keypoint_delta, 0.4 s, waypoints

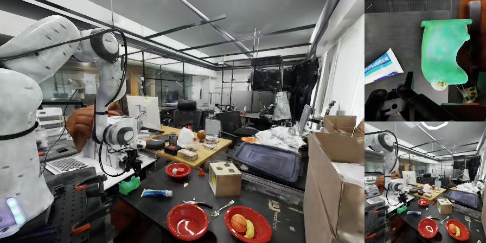R -295 479 784, 0 100 0, -79 0 62, 85. Camera 574, 0 20 98, 100 0 0

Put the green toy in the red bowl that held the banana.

R499564495497500503502501493
